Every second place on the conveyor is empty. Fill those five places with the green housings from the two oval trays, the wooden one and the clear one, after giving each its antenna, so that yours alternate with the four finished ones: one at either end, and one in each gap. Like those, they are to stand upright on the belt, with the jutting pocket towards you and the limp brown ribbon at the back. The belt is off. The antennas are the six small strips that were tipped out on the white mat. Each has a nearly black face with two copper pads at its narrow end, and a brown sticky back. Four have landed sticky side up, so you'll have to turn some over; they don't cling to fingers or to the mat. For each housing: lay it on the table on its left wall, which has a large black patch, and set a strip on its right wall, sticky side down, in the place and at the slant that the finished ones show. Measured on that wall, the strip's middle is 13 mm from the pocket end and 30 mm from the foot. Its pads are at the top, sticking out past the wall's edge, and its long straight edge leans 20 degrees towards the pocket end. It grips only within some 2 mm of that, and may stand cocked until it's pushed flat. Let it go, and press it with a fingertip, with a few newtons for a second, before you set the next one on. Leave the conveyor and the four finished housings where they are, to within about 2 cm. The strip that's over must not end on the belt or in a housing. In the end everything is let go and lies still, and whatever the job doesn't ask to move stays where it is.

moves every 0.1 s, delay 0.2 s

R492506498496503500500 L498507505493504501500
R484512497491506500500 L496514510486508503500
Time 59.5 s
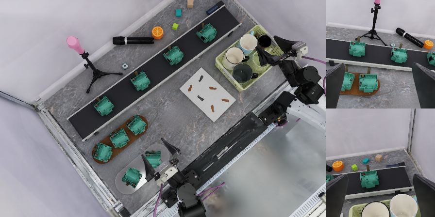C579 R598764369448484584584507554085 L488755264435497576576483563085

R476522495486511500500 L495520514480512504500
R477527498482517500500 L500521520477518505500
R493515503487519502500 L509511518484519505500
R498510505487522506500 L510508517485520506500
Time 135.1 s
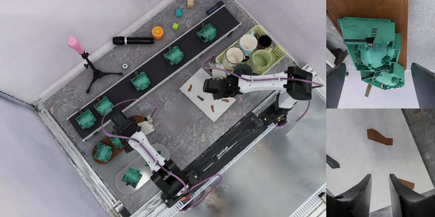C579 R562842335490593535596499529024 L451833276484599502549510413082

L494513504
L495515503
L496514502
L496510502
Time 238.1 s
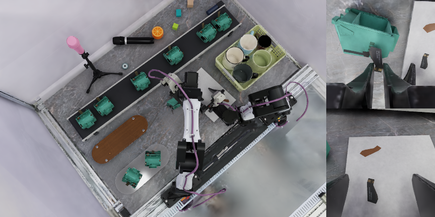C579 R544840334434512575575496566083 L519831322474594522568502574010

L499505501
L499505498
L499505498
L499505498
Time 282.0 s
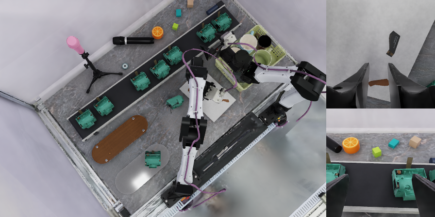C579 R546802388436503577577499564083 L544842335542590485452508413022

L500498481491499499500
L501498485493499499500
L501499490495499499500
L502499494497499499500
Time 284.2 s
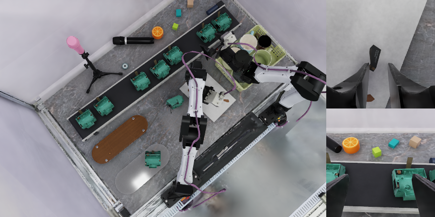C579 R546802388436504577577499564083 L544846328542587476452499412022

L503505504
L502504502
L501502501
hold
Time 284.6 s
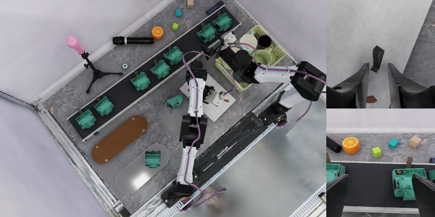C579 R546802388436504577577499564083 L544847329542588477452500412022

hold
hold
hold
L499501499
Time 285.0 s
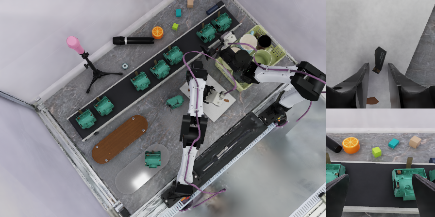C579 R546802388436504577577499564083 L545847330542588477452500412022

L499503500
L499504500
L499504501
L499505500
L499506500
L499507500499500501500
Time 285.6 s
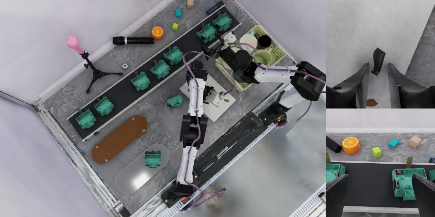C579 R546802388436504577577499564083 L545848329542588477452500412022

L498508499
L498509499
L498511499498501502500
L497511499
L498510499
L498510499498501502495
L498510499498501502495
L498510499499501502495
L498510500499501501495
L498510501500501501495
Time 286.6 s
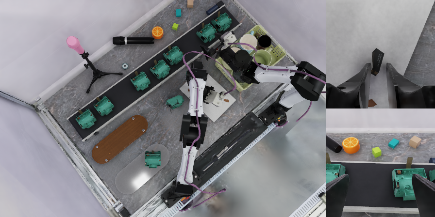C579 R546802388436504577577499564083 L545848329542588476452499412018

L498510501500501501495
L498510501500501501495
L498510501500501501495
L498510502
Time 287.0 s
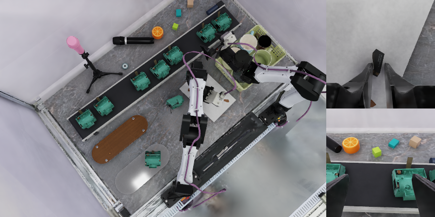C579 R546802388436504577577499564083 L545848329542588476452499412012

L498510502
L498510502
L498510502
L498508502
L499507503
L499505503501500500500
L499503503
L500502503502500500500
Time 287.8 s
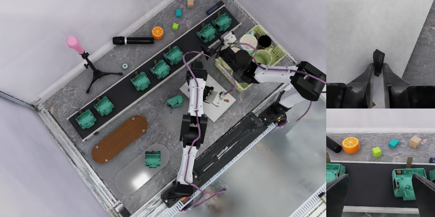C579 R546802388436504577577499564083 L545848328542587476452498412010

L500500504503501499500
L500498504
L500495504
L500491504
L500487504
L500483504
L500479504
L500479503
L499482500
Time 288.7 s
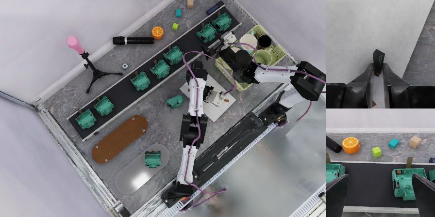C579 R546802388436504577577499564083 L545848329542588476452499412010

L499485498
L499486498
L499486499
L499486499
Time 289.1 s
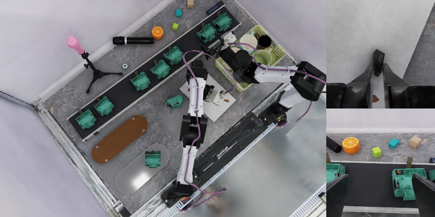C579 R546802388436504577577499564083 L545846330542588477452500412010

L499487500
L500489500
L500490501
L500491502
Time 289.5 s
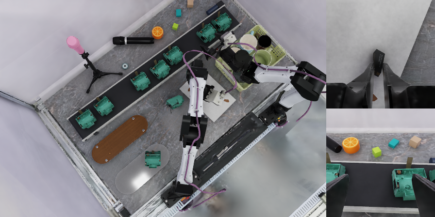C579 R546802388436504577577499564083 L545845329542587476452499412010

L500491503
L500492503
L501492503
L501493502
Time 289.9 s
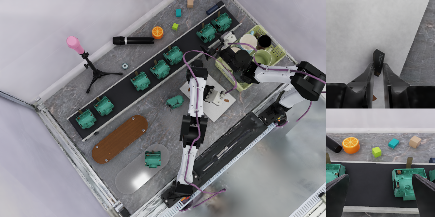C579 R546802388436504577577499564083 L545845329542587475452498413010

L501495502
hold
hold
L500503500
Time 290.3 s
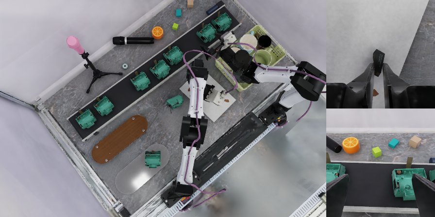C579 R546802388436504577577499564083 L545843329542588477451501413009

L500503500
L500503500
L500503500
L500503500
L500503500
L500503500
L500503500
L500495500499497500500
L500488500499495500500
L500485500499487500500
L499483499499480501500
L498483498499473501500
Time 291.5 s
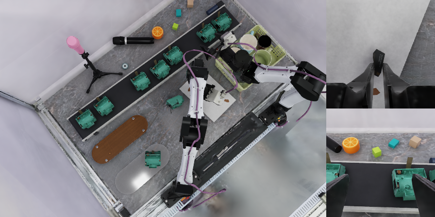C579 R546802388436504577577499564083 L545842330543588478452501412009

L496482500500470500500
L496483504501468500500
L494485507501467500500
L493488508501467500500
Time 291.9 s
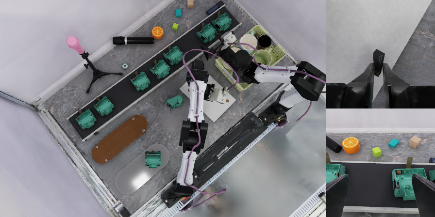C579 R546802388436504577577499564083 L545837328546588485471499404009

L492489508501467500500
L491489508501467499500
L491488508502466500500
L490488509502466500500
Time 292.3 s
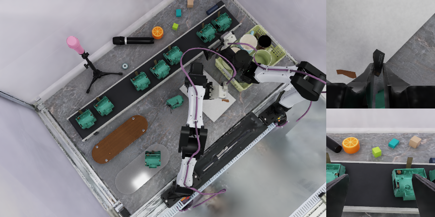C579 R546802388436504577577499564083 L544834327547588497498498400009

L489488509502466501500
L487488510503466501500
L484490510503466502500
L483491509503465503500
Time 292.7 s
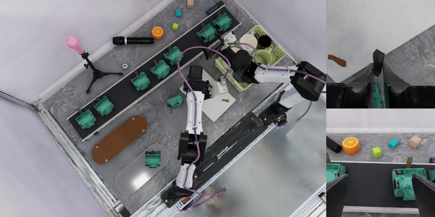C579 R546802388436504577577499564083 L543830326548588509525496403009

L483490511503465503500
L483490511503465503500
L482490511503465503500
L482491511503465503500
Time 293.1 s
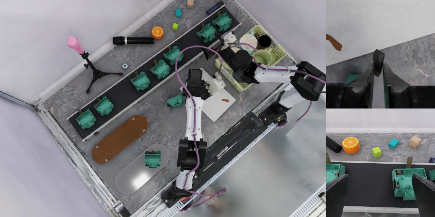C579 R546802388436504577577499564083 L540828325543588520551495414009

L481491510503465503500
L481491510504465503500
L481491510504465503500
L480491510504464503500
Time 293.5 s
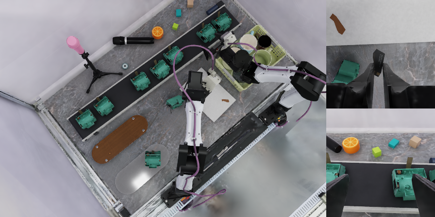C579 R546802388436504577577499564083 L538825325534589529572495431009

L480490511505464503500
R503499490 L480491510505464503500
R507498481 L480491509505464503500
R509502468 L481491509505466503500
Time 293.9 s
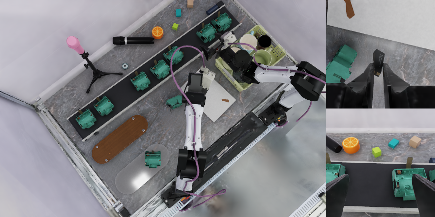C579 R546802388436504577577499564083 L534823324523590537589496454009

R509501456 L482492509505467503500
R507497461 L484494509505473503500
R505500463501503502500 L485494509505475503500
R505502466501505503500 L484494508505476503500
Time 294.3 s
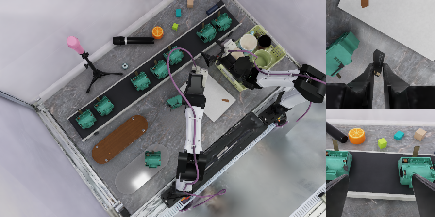C579 R547805378434506575575497567083 L531821324512591541598496479009

R504506461501505503500 L484493507505475503500
R505502472501505503500 L486493507505480503500
R504503474501506504500 L486493506505480504500
R502507474501506503500 L485493506504479504500
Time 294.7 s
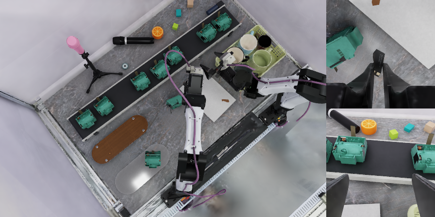C579 R546808365432506573573496568083 L529821324505591542600497496009

R499515465501505502500 L483492505504477504500
R500514473500504501500 L485492506504481504500
R501514476500506501500 L485491507505480504500
R500512476500506502500 L485489508505479504500
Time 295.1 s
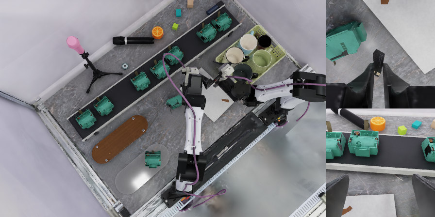C579 R544810355432504574574497568083 L528821323498591541599497511009

R496516467500505502500 L484489508506477505500
R497513474500504502500 L485489509506481505500
R495510476500505503500 L484491508505480505500
R492507476500506505500 L484492508505479505500
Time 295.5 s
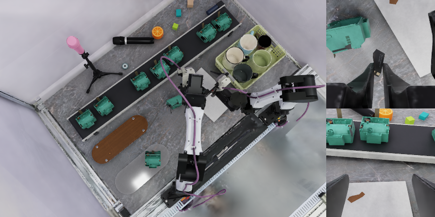C579 R543817346433505574574495567083 L526820323492591540597498525009

R487511468500505504500 L483491508505477505500
R489508474500503503500 L484493508505481505500
R490508476500504503500 L484496507504480505500
R489508477500505504500 L484498507504479505500
